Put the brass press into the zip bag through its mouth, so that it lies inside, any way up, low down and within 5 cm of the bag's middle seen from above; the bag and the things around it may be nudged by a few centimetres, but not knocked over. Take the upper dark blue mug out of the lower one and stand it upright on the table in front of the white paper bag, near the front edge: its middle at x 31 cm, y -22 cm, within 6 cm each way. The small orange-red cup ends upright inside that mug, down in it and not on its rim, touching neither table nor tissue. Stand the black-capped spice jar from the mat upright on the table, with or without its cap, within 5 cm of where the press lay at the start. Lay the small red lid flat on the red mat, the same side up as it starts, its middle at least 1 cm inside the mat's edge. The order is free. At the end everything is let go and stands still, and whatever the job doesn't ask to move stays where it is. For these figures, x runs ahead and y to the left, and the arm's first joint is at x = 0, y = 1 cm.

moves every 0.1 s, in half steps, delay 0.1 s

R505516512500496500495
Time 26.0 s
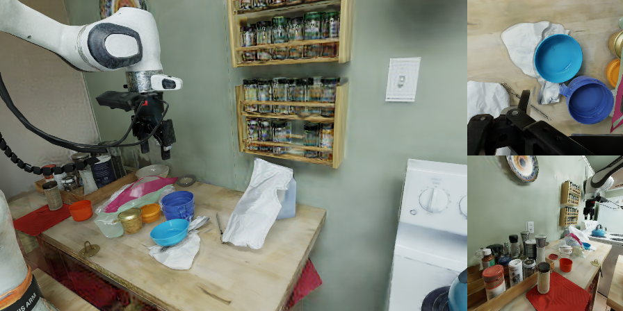C521 R442565421495600498424497564088e371470334

R512532524502492501495
R518552539504488501489
R523566550503484503493
R525574557505482506487
R528578560505482506493
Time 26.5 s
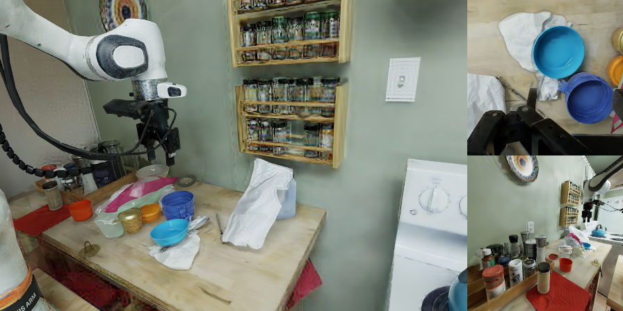C521 R445573427496600499419497559074e376469339

R530576563505482506487
R531572565505482506493
R532568570507482506488
R534568570507480506493
R536568571507480506487
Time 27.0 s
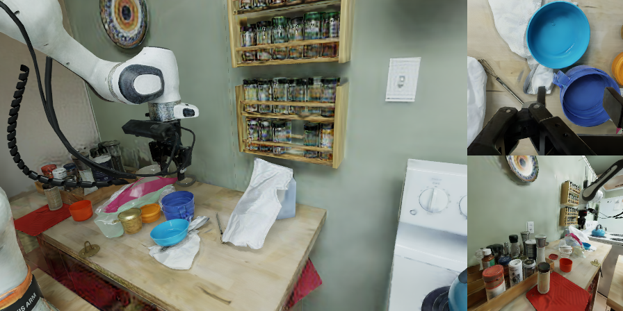C521 R449587435494600501414495550057e385468351

R536566569505482506493
R530550554503488505495
R527544550503488503493
R524536547503490503493
R523530544505490504495
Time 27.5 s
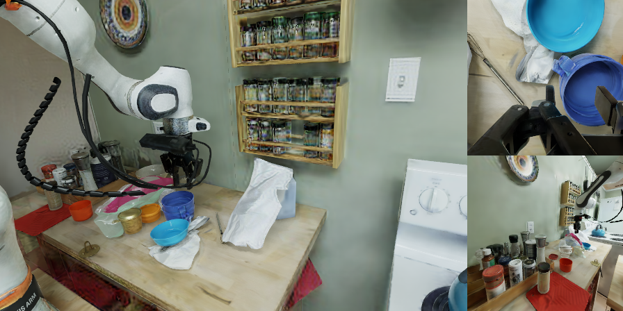C521 R453598443492600501410492542042e393470364

R520526539505492504500
R518518532503494503500
R515516527504494501496
R513512527504496501500
R511512526504496501500
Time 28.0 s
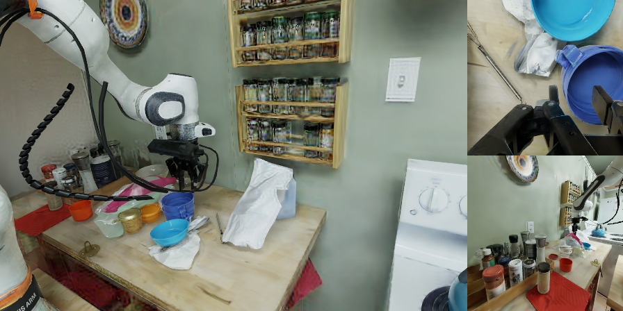C521 R455603447491600502408491538036e397472370

R511512526504496501500
R511514526504496501500
R511514526504496501500
R510510524503496503500
R508504521
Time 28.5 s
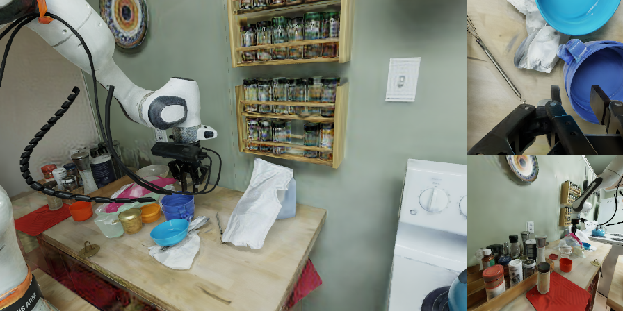C521 R456605449491600502407491536036e398473372

R507500519
R506496516
R504496514
R504496514
R504498509
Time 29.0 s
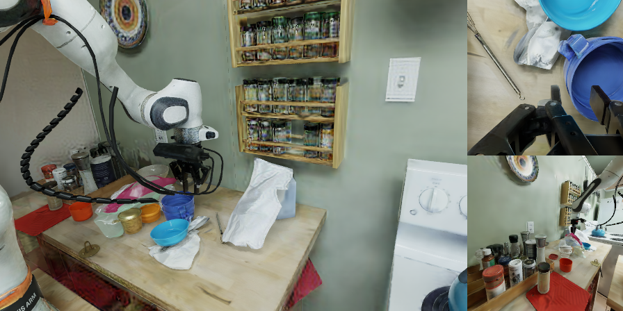C521 R457606451490599503407490535036e399474374

R502500507
hold
hold
hold
R499498498
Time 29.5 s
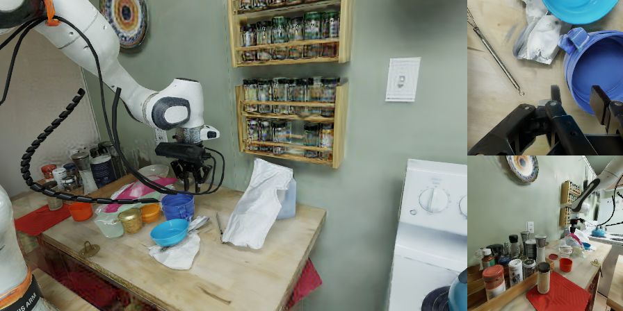C521 R457606452490599504407489535036e400474374

R497498495
R499498498
R499498498
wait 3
R499516498
R496532499
R496534499
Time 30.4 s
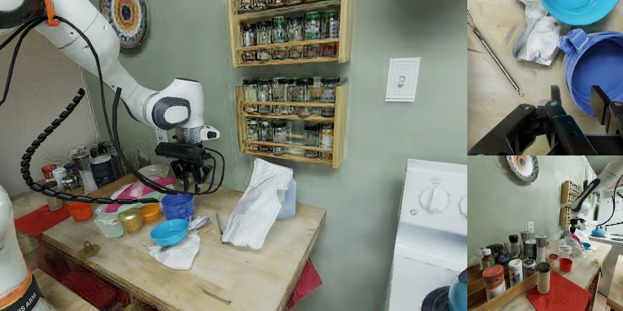C521 R457606451489599503407489535036e400474375

R496542499
R498544501
R499542502
R499536502
R499532502
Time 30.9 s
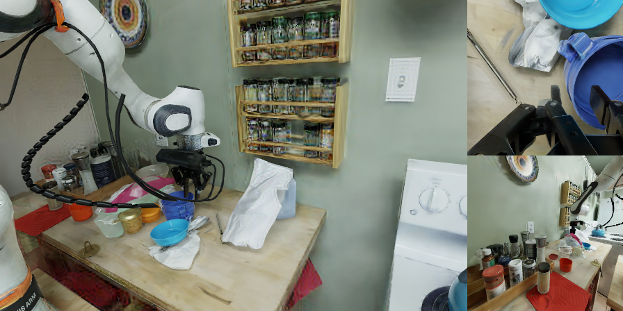C521 R456613451488599502407488535036e402476378

R498530501
R498528501
R498528501
R496526501
R496522501
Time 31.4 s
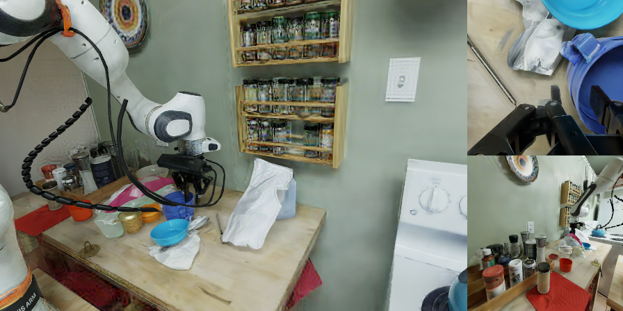C521 R456616451488599502407488535036e403477380

R496516501
R498512501
R498510501
R498508501
R496508499
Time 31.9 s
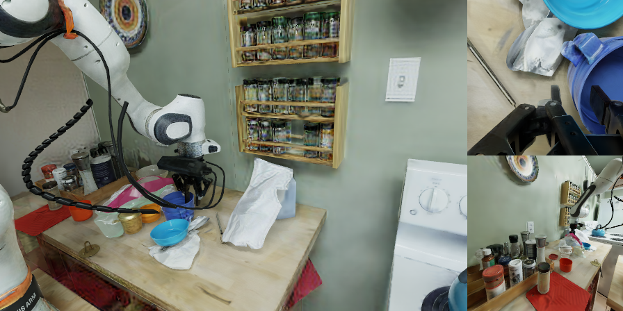C521 R456617452489599502407489535036e403478380

R498506499
hold
hold
hold
hold
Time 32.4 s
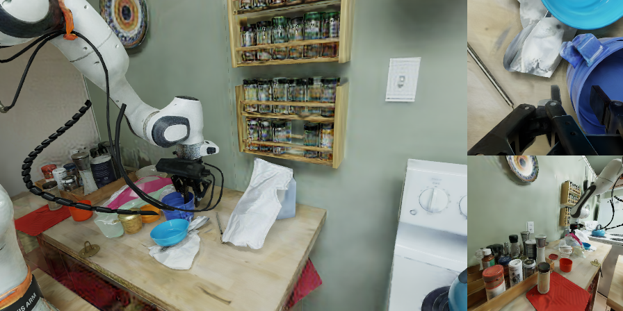C521 R455618452490599503407489534036e403478381

hold
hold
hold
hold
R500498500500500500464
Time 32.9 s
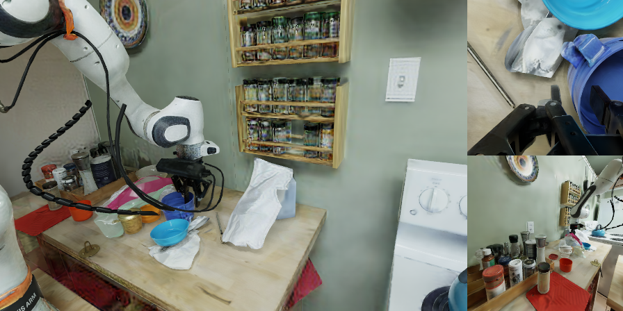C521 R456618451490599503407489535036e404478380

R500498500500500500464
R500498500500500500468
R500498500500500500477
R500498500500500500486
hold
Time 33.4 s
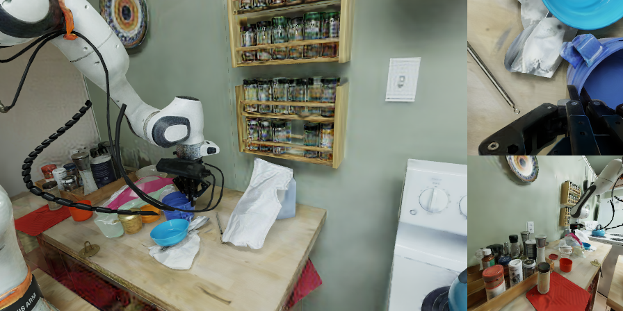C521 R456618452490599503407489535003e403478380

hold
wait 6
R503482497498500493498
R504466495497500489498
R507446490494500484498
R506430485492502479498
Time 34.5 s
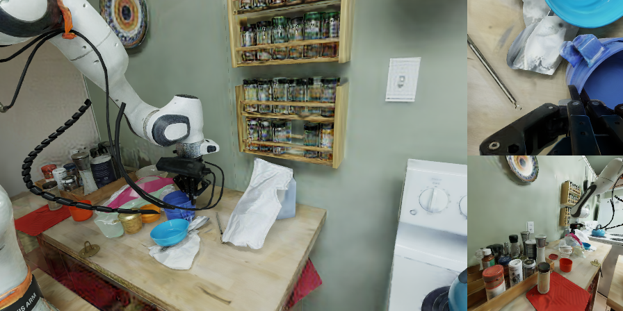C521 R457616452493600503406492534002e402476378

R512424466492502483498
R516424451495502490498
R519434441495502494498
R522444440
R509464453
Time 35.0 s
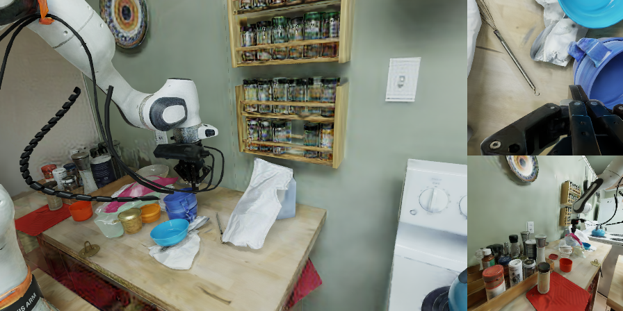C521 R461605448499600502406498535000e398473372

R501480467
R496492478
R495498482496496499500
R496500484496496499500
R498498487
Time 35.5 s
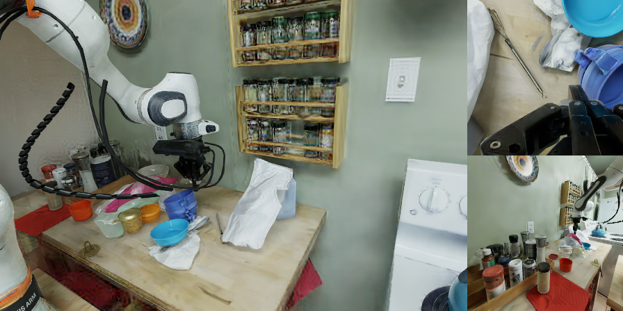C521 R462602444499600501406499535000e397472368

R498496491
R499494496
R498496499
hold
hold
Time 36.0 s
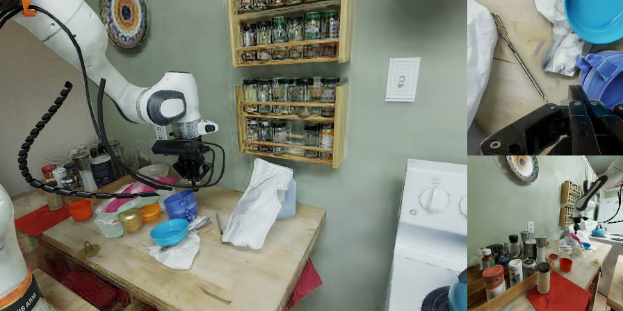C521 R462601443500600500406500535000e396471367

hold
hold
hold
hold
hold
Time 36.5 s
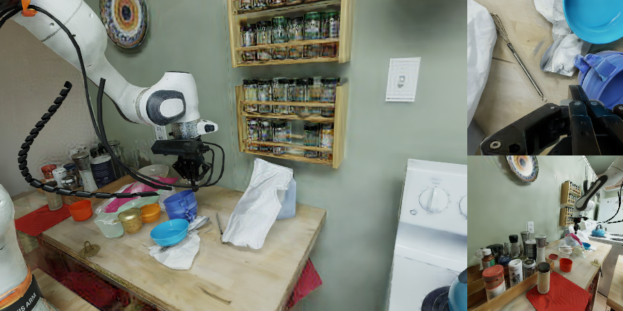C521 R462601443500600500406500534000e396471367

R494502513496502499514
R486504525494504498511
R482504534492506498522
R484504541492508498513
R490506541492508498512
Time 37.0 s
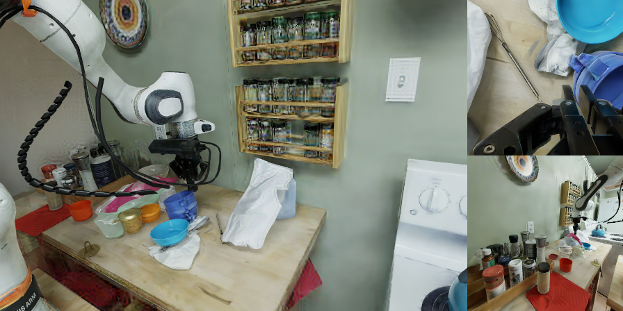C521 R458601445500600498406501535022e396471368

R496508536492508498500
R499510533492508498510
R501510532494508498510
R499508531494506500508
R499508533494506500500
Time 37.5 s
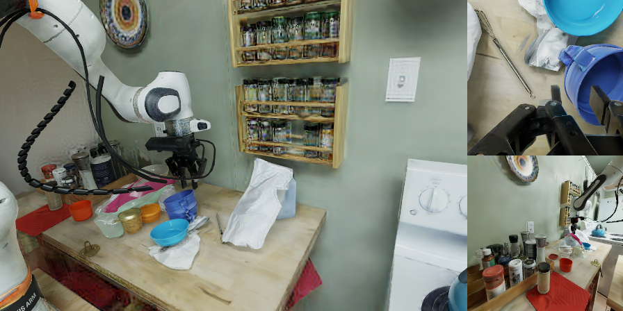C521 R456601449501600496407503536035e396472370

R500508529494506498500
R503508524494506498500
R505508520496506499500
R508506517
R508506515
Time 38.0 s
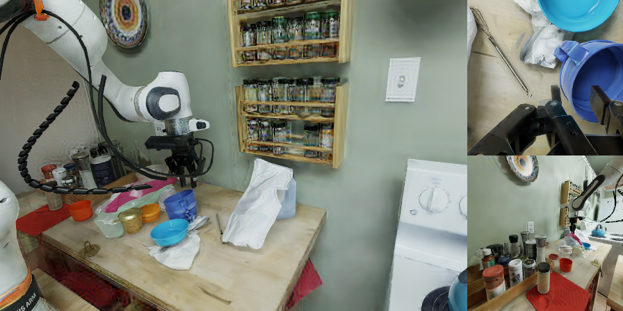C521 R455601451501600494407503537035e396473372

R506506514
R507506512
R505506510
R505504506
hold
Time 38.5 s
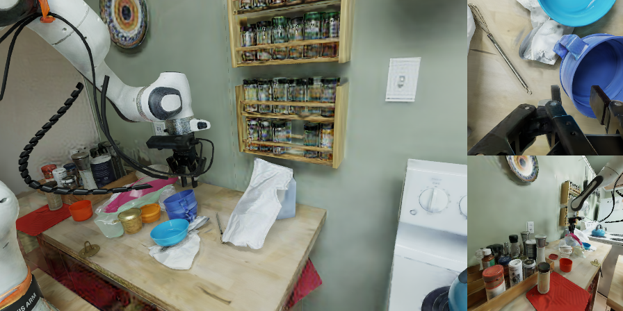C521 R456602453501600493408504539035e397473374

hold
R501496496
R499496496
R497496497
R497498497
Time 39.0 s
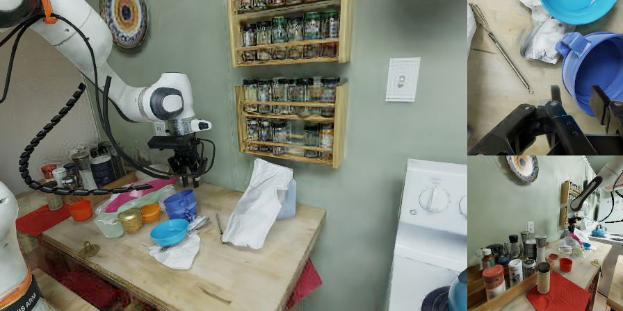C521 R456602453501600493408504539035e398474375

R497498497
R497498497
R497498497
R497498497
R499514496
R500528494499498498500
R500530494
R501538496
R504542501
R505544504
R507540504
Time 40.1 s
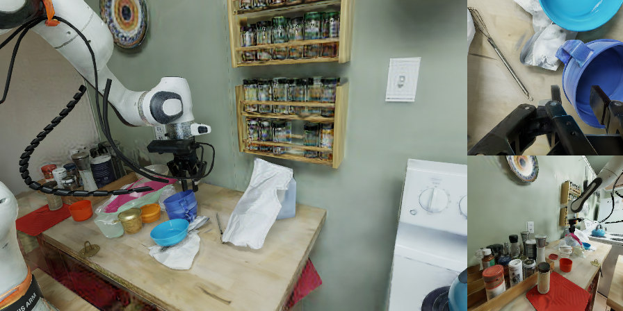C521 R456606451501600491408505538035e398474376

R507538504
R507534506
R507534506
R505534504
R505532504
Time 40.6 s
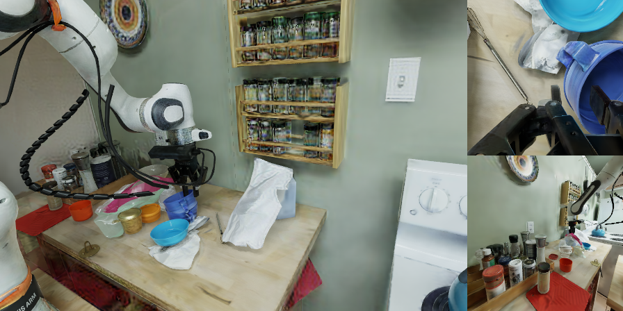C521 R456610451502600491408505538035e399475378

R505526504
R505520506
R507516506
R507514506
R505512504
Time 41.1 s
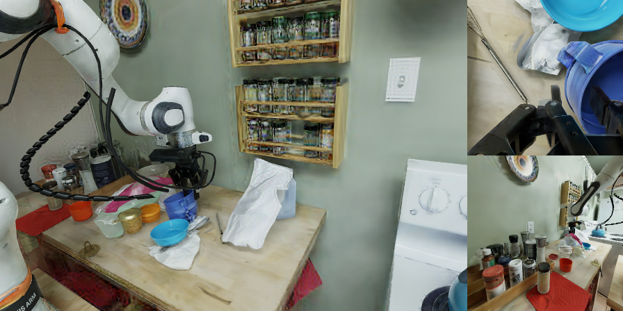C521 R456612451502600491408505538035e400476379

R502510501
R502506501
hold
hold
hold
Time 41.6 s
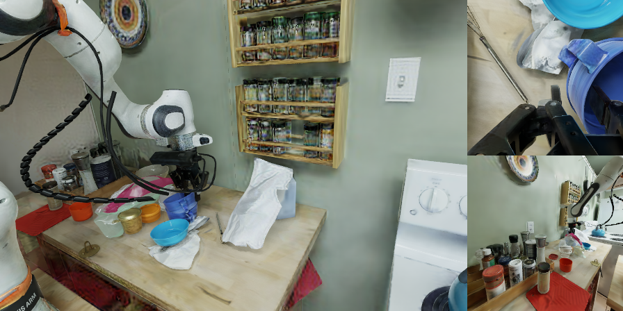C521 R457614451502600492408505539035e401477380

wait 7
R500496500500500500465
R500496500500500500465
R500496500500500500468
R500496500500500500478
R499496502500500500487
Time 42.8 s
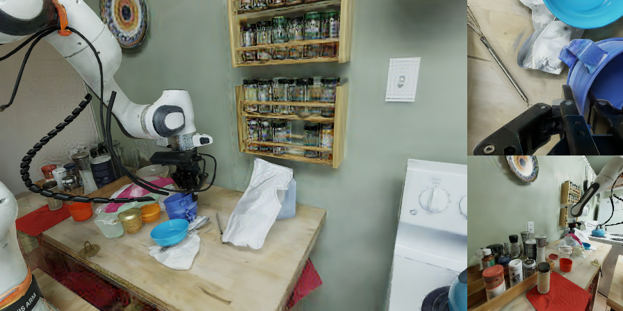C521 R457614451502600492408505539009e401477380

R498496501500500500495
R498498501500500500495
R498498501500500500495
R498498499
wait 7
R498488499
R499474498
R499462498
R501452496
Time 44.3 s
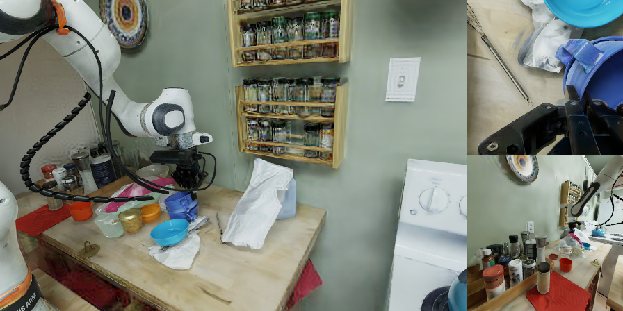C521 R457612452503600493408505539005e400476378

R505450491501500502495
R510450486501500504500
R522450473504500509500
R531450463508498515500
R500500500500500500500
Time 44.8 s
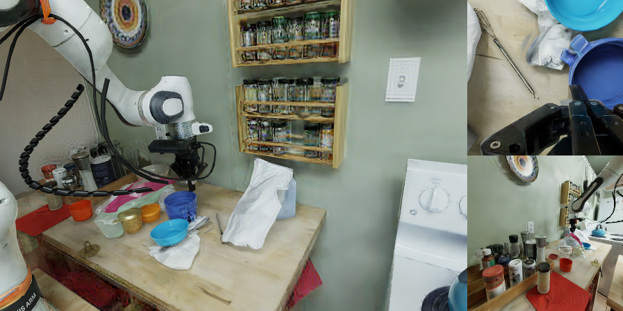C521 R458603449502600493408504540000e398473374

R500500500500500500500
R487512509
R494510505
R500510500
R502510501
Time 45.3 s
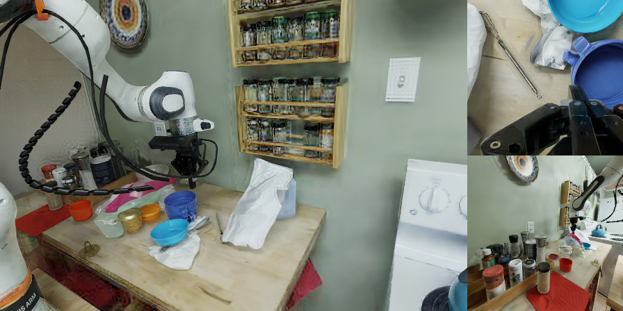C521 R459601449501600494408503540000e397473372

R502510501
R503514505501492502514
R504518509502484507507
R503524518505474510515
R505528524508466515506
R509530534512462516519
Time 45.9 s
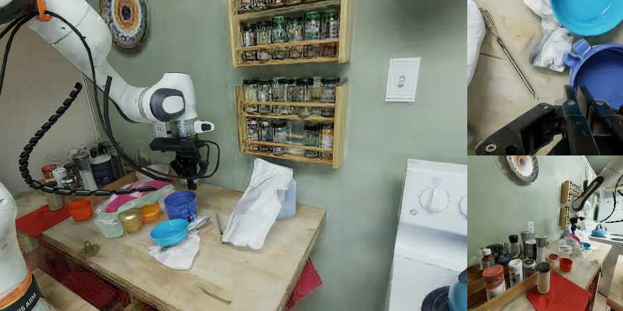C521 R458603449499600494405501531018e398473373

R514530539514460517510
R516530540514464517516
R514532537513468514508
R511540532509478511506
R509546528508486507500
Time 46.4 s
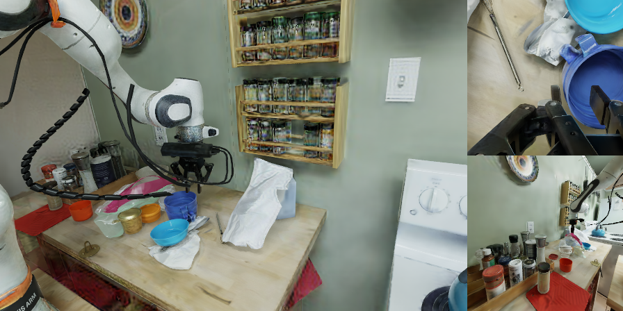C521 R458607452491600498401491511035e401475377

R507538525507492504500
R506538523507496504500
R507534521505496504500
R507532519506498502500
R509526519506498502500
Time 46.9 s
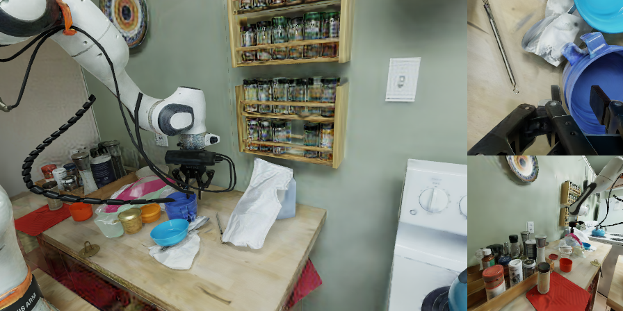C521 R458613452490599497401490509035e403477380

R509524519508498502500
R508524517508498502500
R508526517508498502500
R506526514506498502500
R506524514505498504500
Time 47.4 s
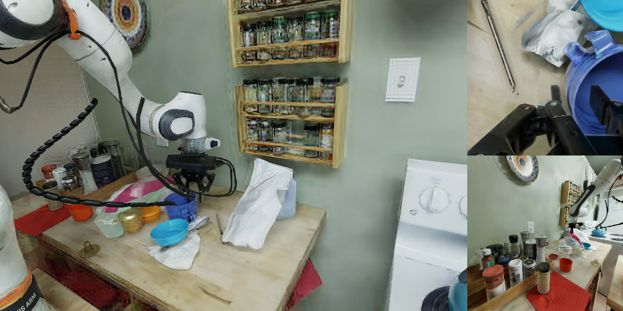C521 R458617453490600498401491508035e404479382

R506518514505498504500
R506512514506498502500
R508508515506500502500
R508506515506500502500
R507506512
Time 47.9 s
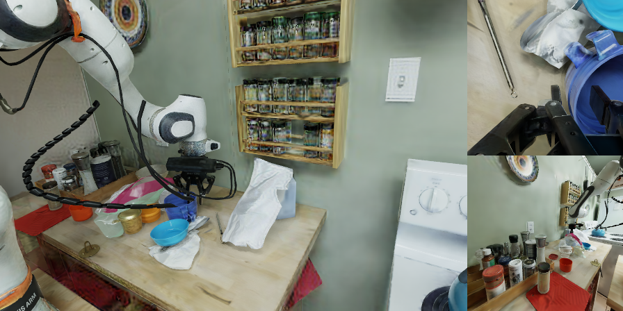C521 R458618453490599498401490508035e405479383

R507506510
R504504507
R501502504
hold
hold
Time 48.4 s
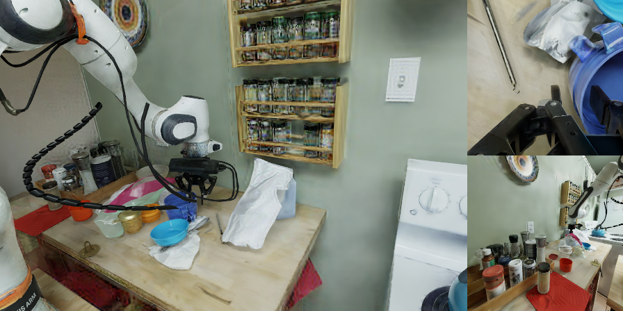C521 R459619455489599500401489508035e406480384

hold
hold
R499494498500500500487
R499490496500500500487
R499490496500500500468
R497492495500500500478
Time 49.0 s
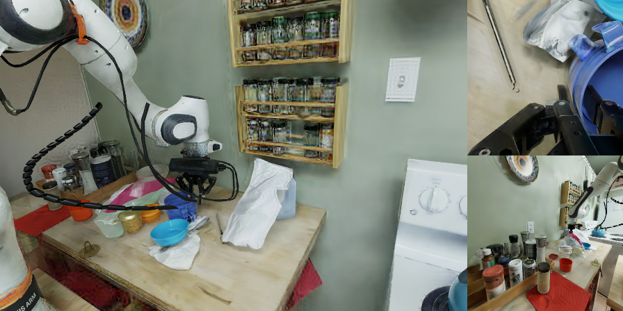C521 R459619455489599500401489508022e406480384

R497492495500500500479
R497492495500500500487
R497492495
R498494493
R498494493
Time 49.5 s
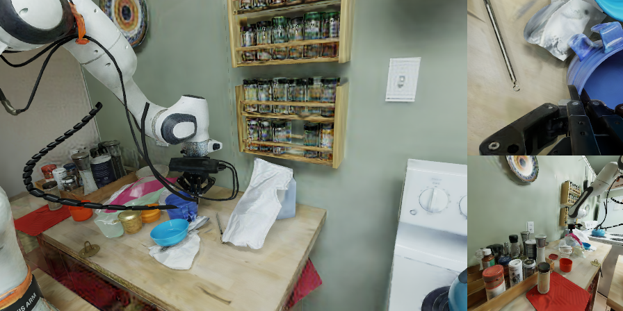C521 R459619455489599500401489508003e406480384

R498494493
R496494493
R496494493
R495496494
R495498494
R495498494
R497500495
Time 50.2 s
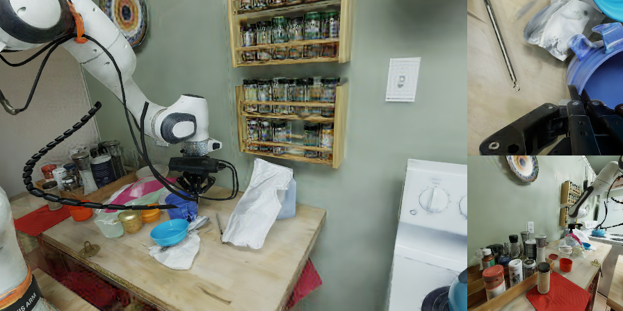C521 R459618455489599501401489508003e406480383

hold
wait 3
R500494500
R502488501
R502484501
R502480501
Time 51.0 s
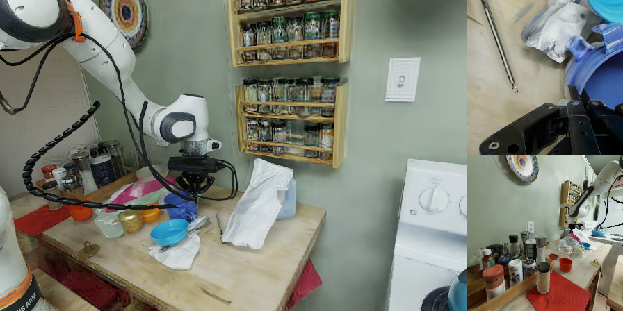C521 R458617454489599500401489508003e405479382

R502486501
R502490501
R502496501
hold
hold
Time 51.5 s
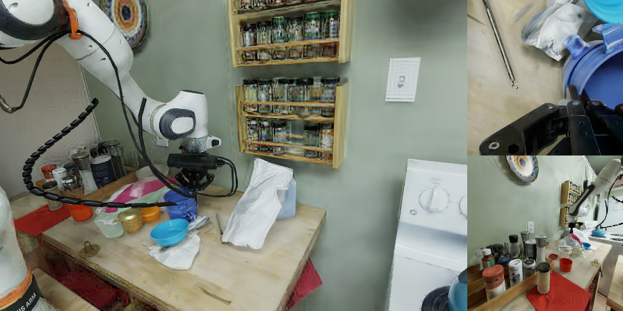C521 R458615454489599500401489508003e405478381

hold
R504490499497500497498
R504480499493500494498
R504468499490500491498
R504460501489500488498
R511454497494502492498
R517454490497502497498
R529454479502502501498
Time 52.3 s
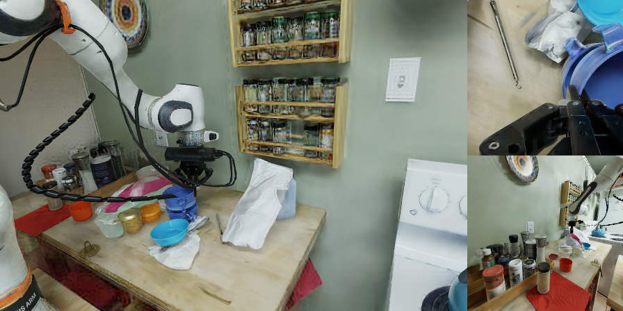C521 R459610453492600496401492507003e403477379

R536454471505502504498
R536458471507500504498
R531462473508500507498
R517476486507500506498
R505488497505500506498
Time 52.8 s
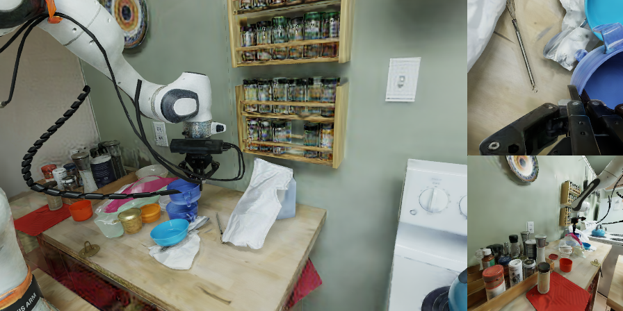C521 R465602447491600498401491508003e401474374

R496496505
R493500508
R495500509
R495500509
R497500510
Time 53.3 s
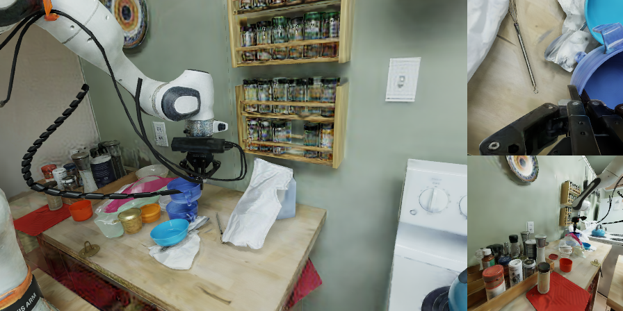C521 R465601446490599499401490508003e401474372

R498500508
R500500506
R501500504
R503500503
R503500503
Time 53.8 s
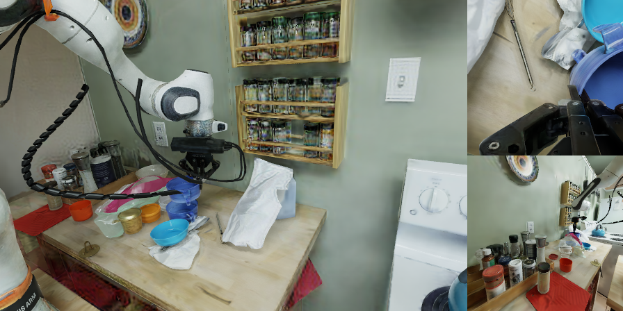C521 R465601447489599500401489508003e401474372

R503500503
R503500503
R504502501
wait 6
R501504484500504500498
R498504464500508500498
R495506438500514500498
R489506416501520498498
R485502402503524497498
R482496397503526497498
R482494397504526495498
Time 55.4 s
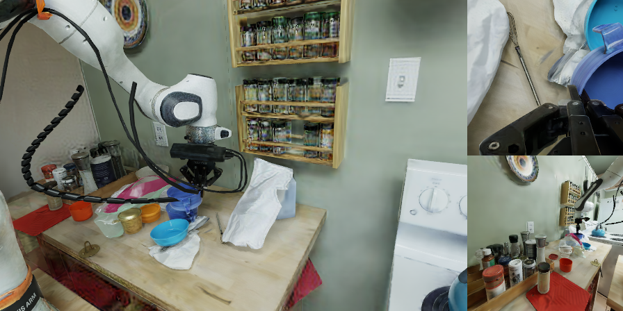C521 R466604435487599500402488517003e400473368

R484496397504526495498
R488498399504526495498
R493502400504526495498
R502504401502520494498
R507506402502512494498
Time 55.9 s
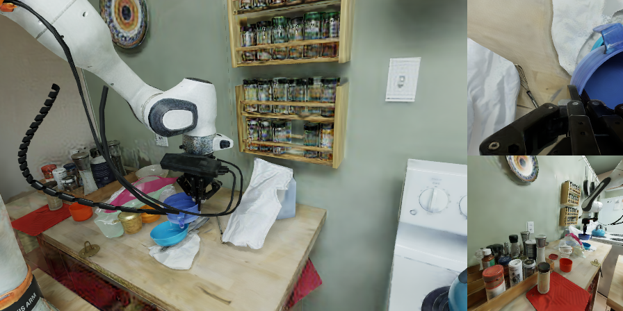C521 R467604419487599502405487529003e397470361

R515508406502506494498
R521508406502500494498
R527510408500498494498
R532512409500498494498
R534514412500498494498
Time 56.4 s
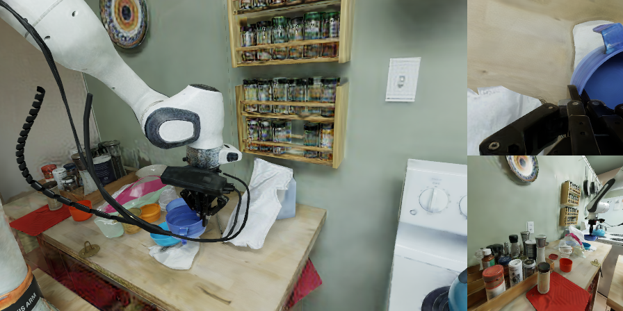C521 R473607402487599504407487534003e397470357

R538516413500498494498
R540520414497498495498
R541522414497498495498
R541528416497496495498
R544530421497496495498
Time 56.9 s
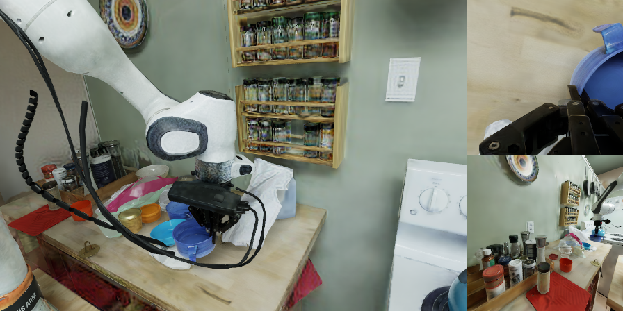C521 R480609387488599505407487534003e400470355

R533524445
R528534462
R521542477
R517544484
R512546487
